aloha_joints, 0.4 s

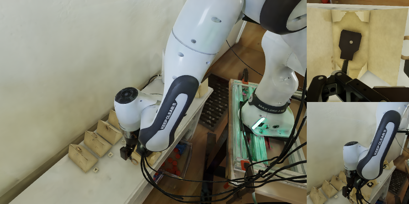R joints 40 39 -9 -124 19 161 35, 468 268 64, -1 0 -100, 32 95 0, 88. Camera 298 571 764, 19 -64 -75, -96 -29 0
[0.704, 0.682, -0.155, -2.162, 0.325, 2.809, 0.618, 1.00]

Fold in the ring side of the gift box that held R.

[0.723, 0.647, -0.151, -2.224, 0.339, 2.844, 0.639, 1.00]
